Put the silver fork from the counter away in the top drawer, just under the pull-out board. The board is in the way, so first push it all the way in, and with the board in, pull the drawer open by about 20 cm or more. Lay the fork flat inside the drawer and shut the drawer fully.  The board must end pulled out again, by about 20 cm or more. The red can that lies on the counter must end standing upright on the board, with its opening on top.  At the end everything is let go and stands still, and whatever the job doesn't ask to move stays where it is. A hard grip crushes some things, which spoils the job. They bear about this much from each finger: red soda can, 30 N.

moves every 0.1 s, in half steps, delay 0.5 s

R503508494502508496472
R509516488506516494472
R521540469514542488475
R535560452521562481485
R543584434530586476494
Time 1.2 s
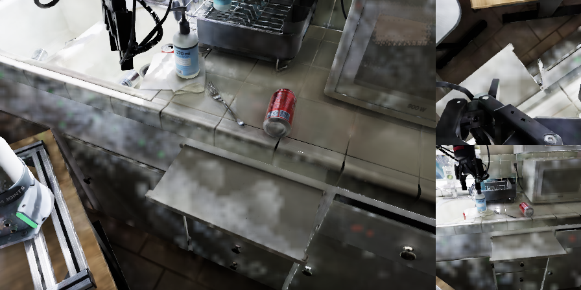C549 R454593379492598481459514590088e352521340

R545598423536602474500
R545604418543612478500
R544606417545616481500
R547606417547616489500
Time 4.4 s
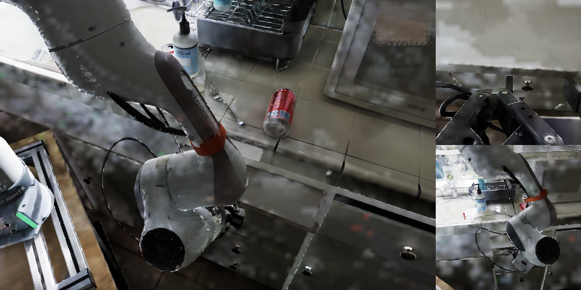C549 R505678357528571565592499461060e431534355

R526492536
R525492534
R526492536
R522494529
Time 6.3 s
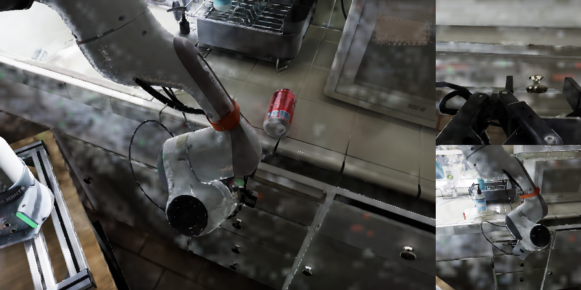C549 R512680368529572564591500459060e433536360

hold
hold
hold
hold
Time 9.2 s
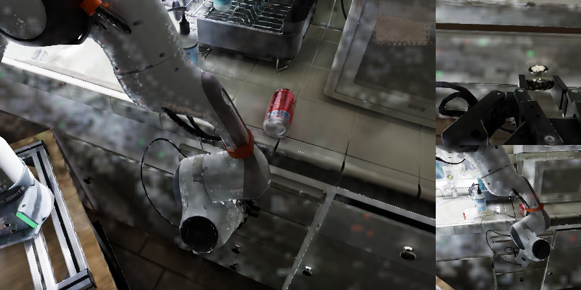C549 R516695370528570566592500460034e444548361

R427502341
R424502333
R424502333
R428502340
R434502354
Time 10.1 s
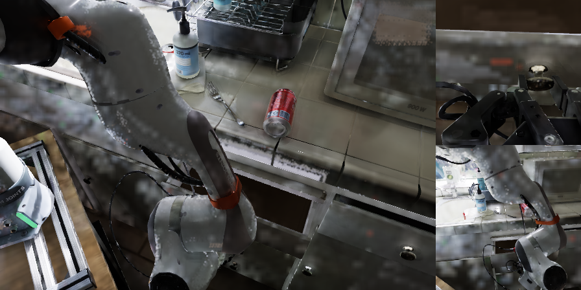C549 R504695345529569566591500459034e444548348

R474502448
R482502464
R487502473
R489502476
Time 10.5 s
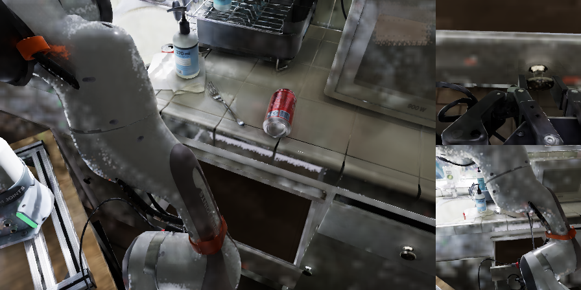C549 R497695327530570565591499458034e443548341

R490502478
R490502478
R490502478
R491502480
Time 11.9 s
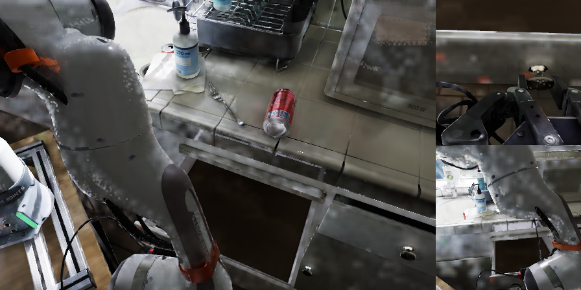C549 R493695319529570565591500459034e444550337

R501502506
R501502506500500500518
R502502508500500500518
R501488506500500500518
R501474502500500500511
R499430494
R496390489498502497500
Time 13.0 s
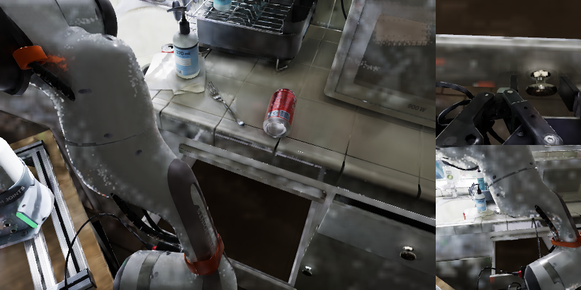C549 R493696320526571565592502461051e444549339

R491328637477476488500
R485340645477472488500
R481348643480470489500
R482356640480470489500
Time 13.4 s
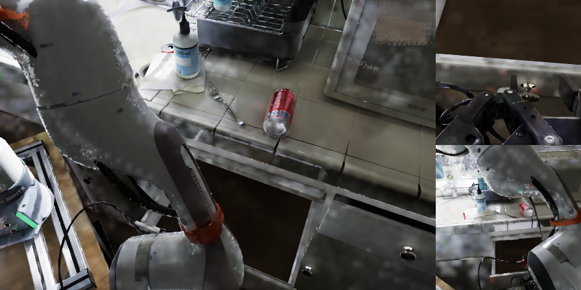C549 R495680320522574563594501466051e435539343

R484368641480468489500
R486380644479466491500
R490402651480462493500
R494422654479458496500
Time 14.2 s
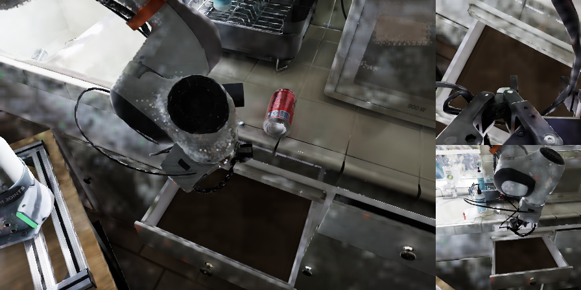C549 R500639361507589545600491502051e396517348

R516516611484464512500
R517522589486468512500
R514518556490476510500
R510512533493484508500
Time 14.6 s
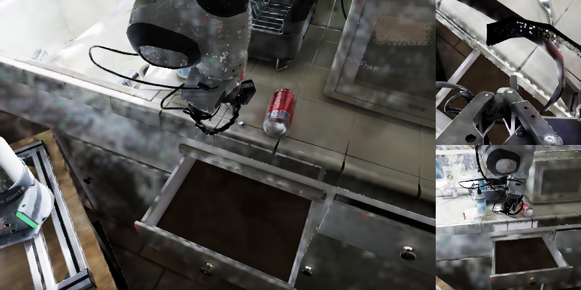C549 R502630384501593536597490522051e393516351

R503502510497490506500
R497494495500494507500
R493490488501496506500
R489490485501496506500
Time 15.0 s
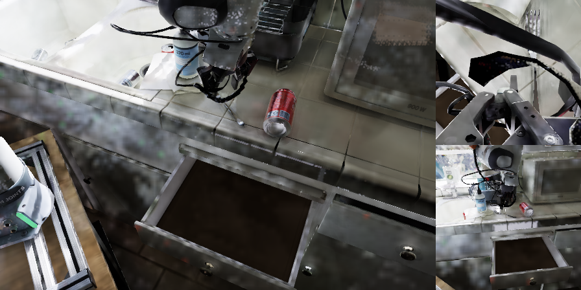C549 R504632407492596526590496543051e403519361

R489492485501498506500
R488492484501498506500
R491494484
R494494490
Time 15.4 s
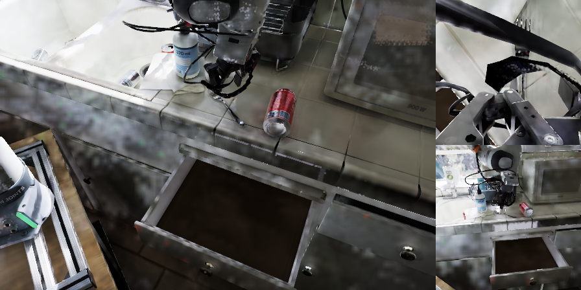C549 R506634412490597523588498547051e407521365

R494494494
R496496500
R497496502
R497496502
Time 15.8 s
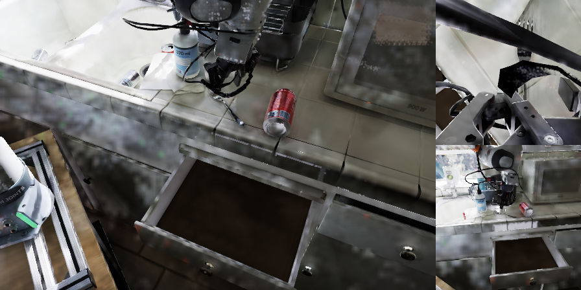C549 R505633411488597522588500548051e408521365

R497496502
R497496502
R497498502
hold
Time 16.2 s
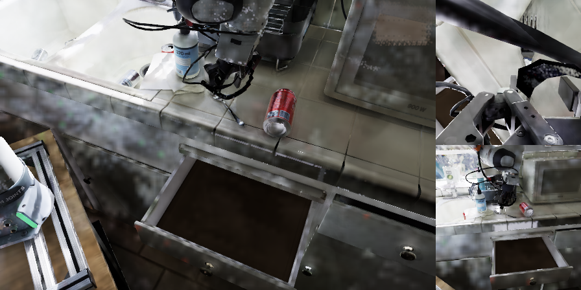C549 R505633409487597522588501548051e408521364

hold
R497502499
R497502499
R497502499
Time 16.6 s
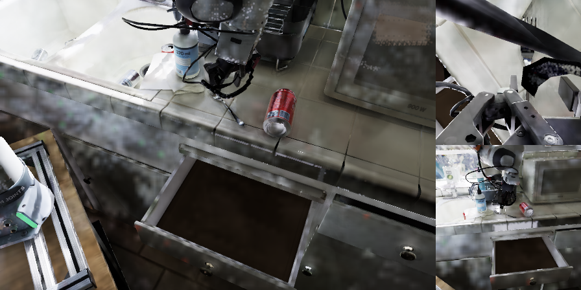C549 R505632410487597523587501548051e407521364

R497502499
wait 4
R501514497502498499500
R501530490
R503554485499496498500
R508572482501494497500
R515574489
R517568497
R520548502
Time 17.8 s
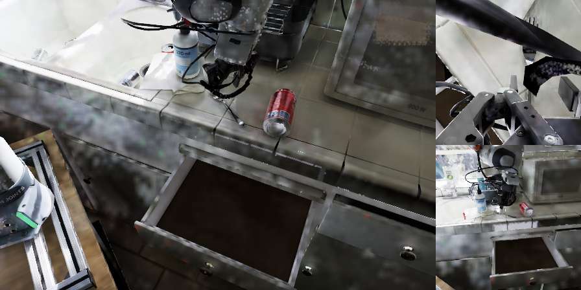C549 R505632409486596523587501549051e407521364

R519530505
R519518505500500496460
R519512505500500496460
R520510502500500496460
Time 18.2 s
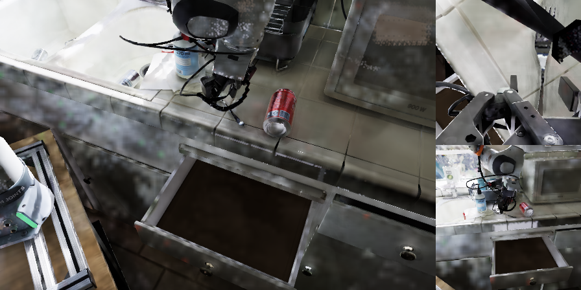C549 R503639407485596523586501551051e408522364

R520510502500500496462
R516510504498500497471
R514510504499500498481
R509506504499500498491
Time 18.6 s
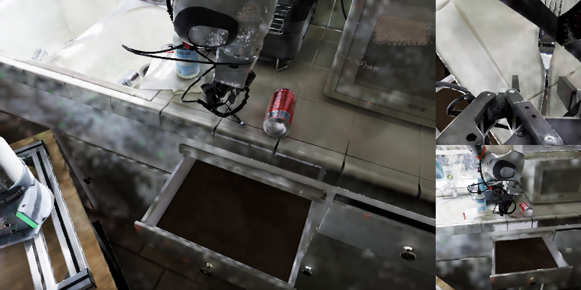C549 R502644406484596523586502551048e410523365

R505504501
R504504500
R503504501
R502504499
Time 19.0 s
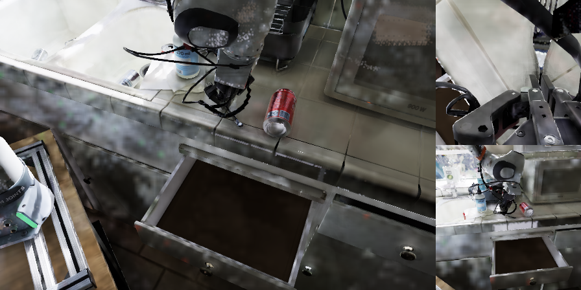C549 R504644406486596523586500551010e411523366

R500504500
R500504500
R499504498
R497504499
R497504499
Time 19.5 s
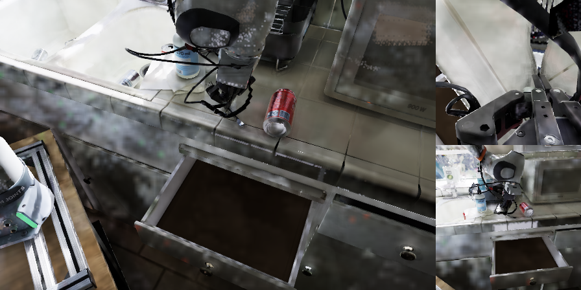C549 R505644407487596523586500551004e411523366

R497504499
R498504501
R498504501
R498504501
R497490499
R497476499
R495440491
R492404482
R485380470
R474366459
R471382459
R469404462
R472434472499504505497
R476454479499504505497
R478466483496504505497
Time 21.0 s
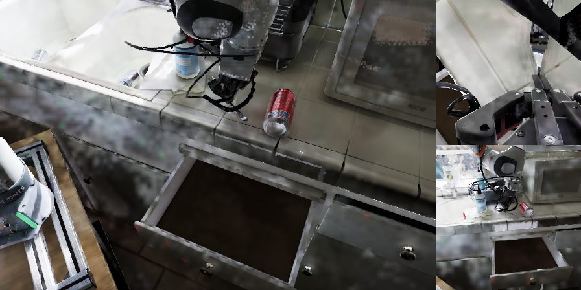C549 R506638406488597523585499553004e409522365

R479470484496504505497
R479470484498504504497
R480470486
R484470488
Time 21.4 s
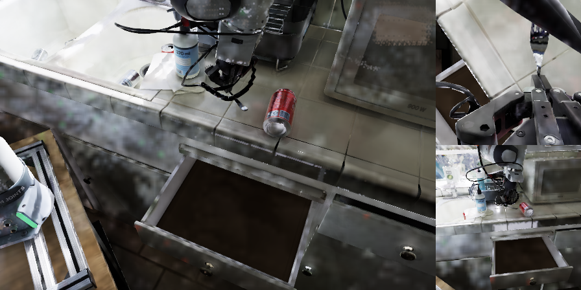C549 R505628403488596524585498553004e404520361

R488476491
R492486493
R495496496
R497506499
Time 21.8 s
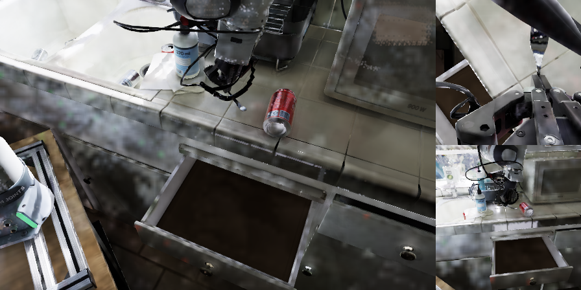C549 R504627403487596523585499552004e404519361

R498510501
R500508500
R503506501
R505502501
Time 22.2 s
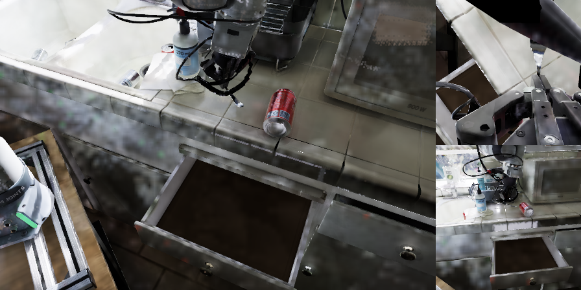C549 R503623401487596523586500551004e401519359

R506502503
R506502503
R506502503
R506502503
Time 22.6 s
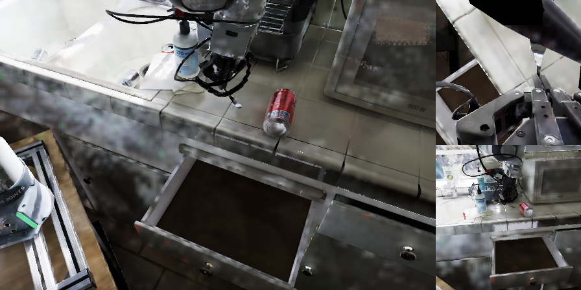C549 R502623401486596523586500551004e401518359

R505500488499496498497
R506500474499494498497
R502500432499484498497
R499498394499476498497
R494504353500468500497
R484508329501464502497
R480534329502462503497
R477560337503460505497
R481602372503464505497
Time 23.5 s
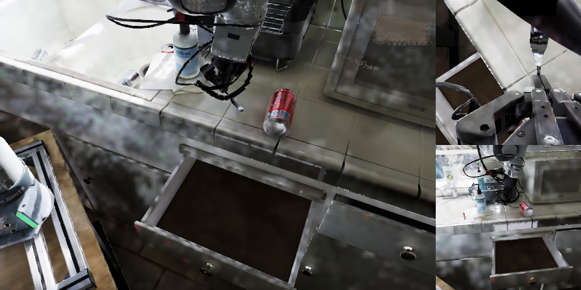C549 R503624396487597521584500554004e401518358

R490638399502466503497
R504670435501474502497
R512688461501478502497
R515694478501484502497
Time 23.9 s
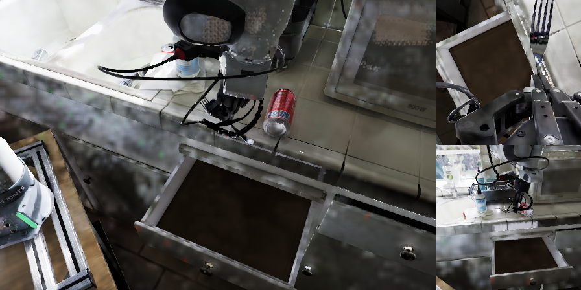C549 R504627371485597518575500566004e402519355

R518696483503486501497
R520688486503486501497
R521682485504488500497
R525656488504490500497
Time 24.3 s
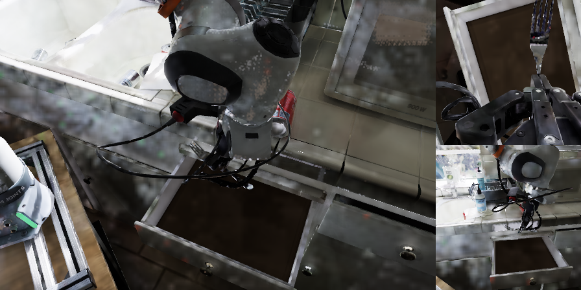C549 R501646355481597516565501576004e410522355

R528634488504490500497
R529608495503492498497
R528588500505496497497
R523566503505498497497
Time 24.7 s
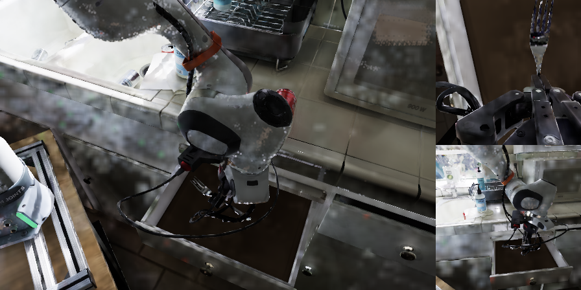C549 R501671352479597514560502580004e425530359

R521550504505498497497
R518532503
R516518504505498497497
R515510505505498497497
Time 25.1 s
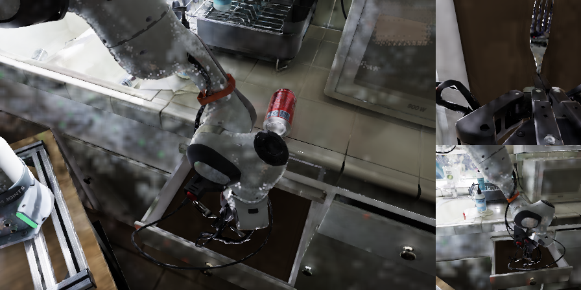C549 R502694349477596513557503582004e439542361

R515506505505498497497
R513504506505500497540
R509504504503500498540
R505504501502500499540
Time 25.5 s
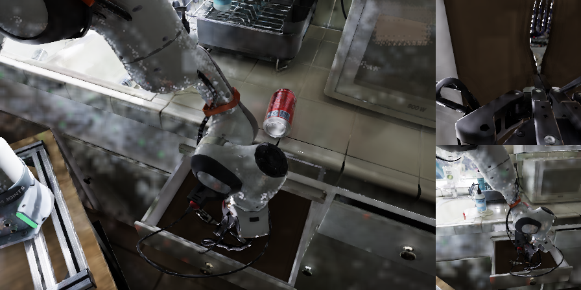C549 R503701349477596513556503583004e443547362

R501504502502500499537
R501504502500500500528
R498502501500500500519
R500500500500500500510
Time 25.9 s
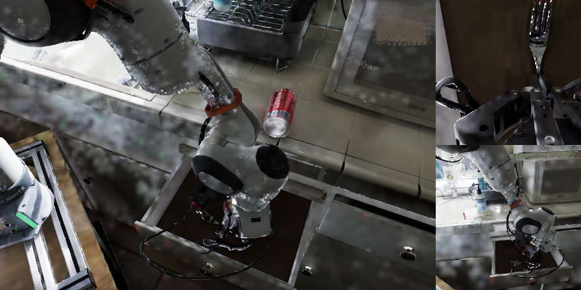C549 R504701350478596514556501583011e444548361

hold
hold
hold
R499484498502500499500
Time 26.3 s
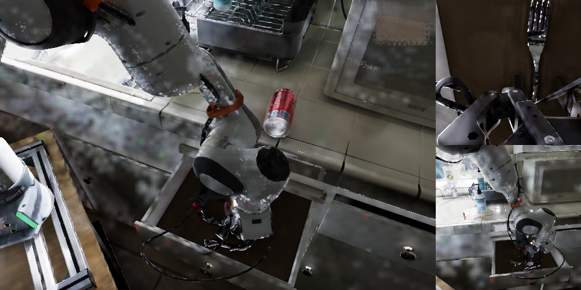C549 R505702350478596515556500583047e444548361

R500468496502498496500
R502420492507498492500
R502376487510496485500
R498342469514494480500
R487328454516494477500
R475358413520492475500
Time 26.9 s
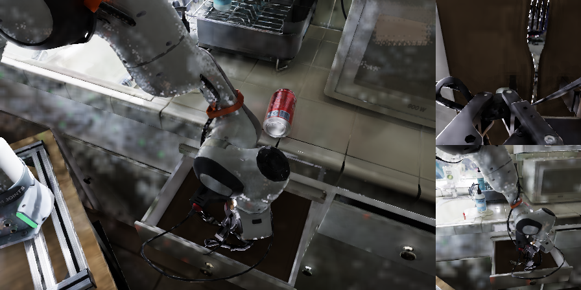C549 R505702350478596515556500583053e444549361

R466394381522492474500
R464440345523490473500
R468472325524488470500
R475494337522488471500
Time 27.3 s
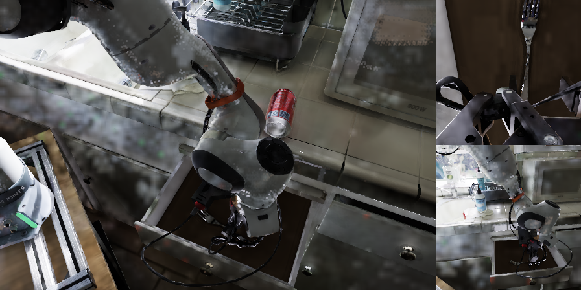C549 R510692348485597517554494584053e440543358

R484504357521488472500
R500536408519490477500
R511568447518492483500
R517594493517492490500
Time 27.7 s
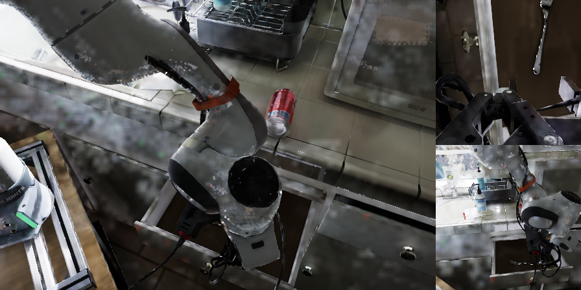C549 R511674327502596526548476584053e429532347

R520608518518494494500
R528584548522494494500
R535556565527496491500
R547528589534496487500
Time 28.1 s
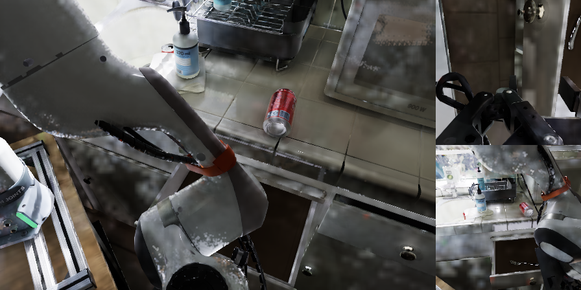C549 R507675302516592535540462583053e428535335

R553510603541498483500
R563502628549498481500
R569502647554498478500
R576502659558496476500
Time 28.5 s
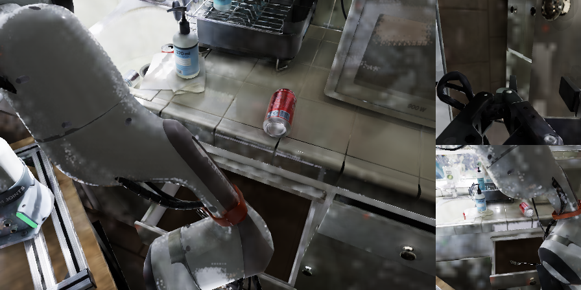C549 R509689305520588543537453580053e435543329

R576502664559496475500
R575502662559496475500
R574502660559496475500
R570502649556496477500
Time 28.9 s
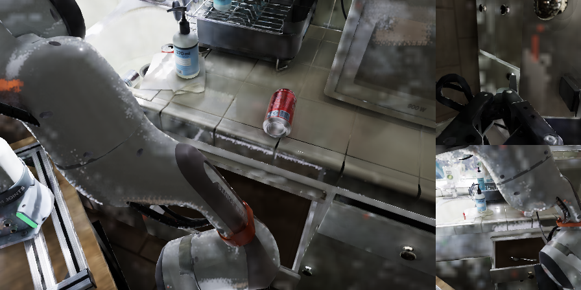C549 R514692315525580555533440573053e438548326

R564502639554496478500
R554500614542498485500
R545500594531498489500
R534498571519498493500
